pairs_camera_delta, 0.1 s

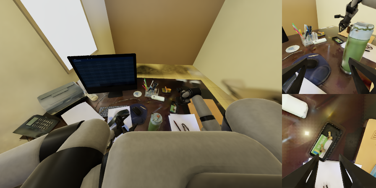R 347 79 721, 5 36 93, 99 -15 1, 44. L -60 175 532, 73 -40 55, 68 53 -51, 89. Base. Camera 683, 1 -70 -72

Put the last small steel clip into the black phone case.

R: position x=+6 y=-10 z=-9 rotation rx=+2.1 ry=-0.5 rz=+0.1 grip=+6 | L: rotation rx=-0.1 ry=+0.1 rz=+0.1 grip=+1 | base forward=+0 left=+0 turn_left=+0.0
